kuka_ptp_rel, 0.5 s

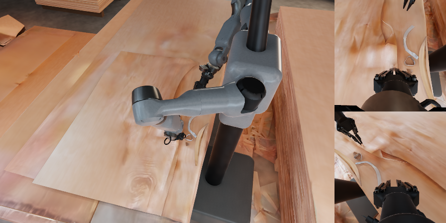R joints 55 10 -144 137 70 -21 22, 239 -198 78, 29 30 -91, 72 -70 0, 25. L joints 141 57 -51 -116 -68 8 -8, 270 99 31, 4 -42 -91, -100 -10 0, 9. Camera 93 829 1106, 20 -63 -75, -95 -30 0

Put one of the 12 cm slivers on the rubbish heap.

R: GRIP(25.9)
L: PTP_REL {A1 -13.80, A2 -3.09, A3 -0.64, A4 -3.06, A5 -2.70, A6 3.24, A7 10.90}
L: GRIP(0.0)
